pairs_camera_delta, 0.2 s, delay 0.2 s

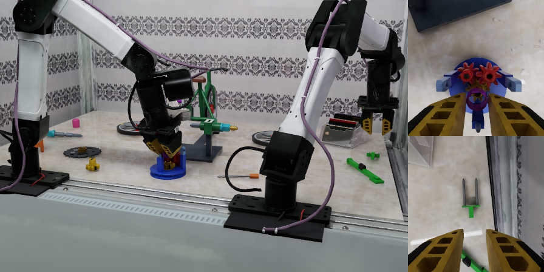R 467 -15 1244, 12 90 41, 90 7 -43, 24. L -93 40 1137, 18 83 53, 85 15 -51, 21. Camera 398, 1 -96 -27

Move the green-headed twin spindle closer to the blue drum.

R: position x=-1 y=+25 z=+8 rotation rx=+0.1 ry=-2.3 rz=+2.4 grip=+1 | L: position x=+0 y=+0 z=+1 rotation rx=+0.2 ry=-0.4 rz=-0.2 grip=-21
